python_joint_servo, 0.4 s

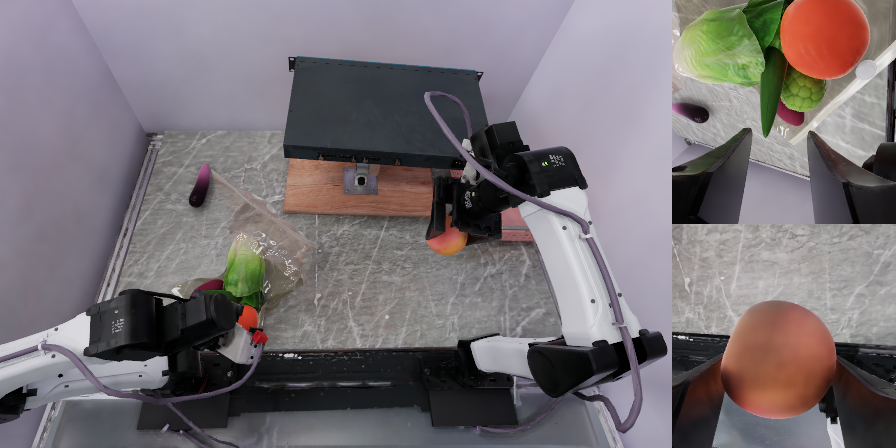R joints 12 76 91 -87 -6 18, 211 -229 262, 30 17 -94, -6 -98 -20, 74. L joints -75 37 46 -79 -19 38, 98 231 156, 40 -24 -88, -84 27 -46, 42. Camera -122 8 855, 52 -3 -86, -2 -100 2
right.servo_j([0.207, 1.325, 1.595, -1.511, -0.109, 0.317])
right.gripper.move(0.074)
left.servo_j([-1.305, 0.651, 0.811, -1.377, -0.329, 0.662])
left.gripper.move(0.042)

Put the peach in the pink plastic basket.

right.servo_j([-0.174, 1.456, 1.683, -1.482, -0.052, 0.505])
right.gripper.move(0.033)
left.servo_j([-1.318, 0.678, 0.783, -1.355, -0.371, 0.686])
